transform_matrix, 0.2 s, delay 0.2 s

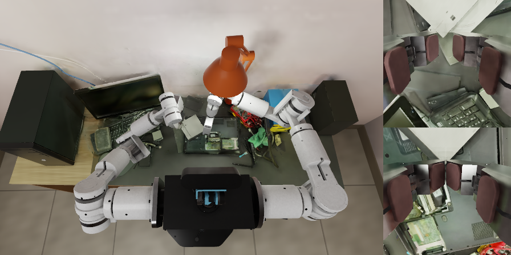R 460 -43 66, 10 1 -99, 95 -30 9, 15. L 512 124 76, 18 -8 -98, -94 29 -20, 30. Camera -47 45 1338, 38 1 -93, -1 -100 -1
right matrix: 0.299 0.949 0.102 0.460 0.953 -0.301 0.013 -0.043 0.043 0.093 -0.995 0.066; gripper: 0.015
left matrix: -0.304 -0.935 0.181 0.512 -0.952 0.294 -0.081 0.124 0.023 -0.197 -0.980 0.076; gripper: 0.030

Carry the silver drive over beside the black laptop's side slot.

right matrix: -0.183 0.982 0.034 0.499 0.983 0.182 0.037 -0.046 0.031 0.040 -0.999 0.065
left matrix: 0.183 -0.980 0.079 0.462 -0.983 -0.185 -0.020 0.111 0.035 -0.074 -0.997 0.075; gripper: 0.036
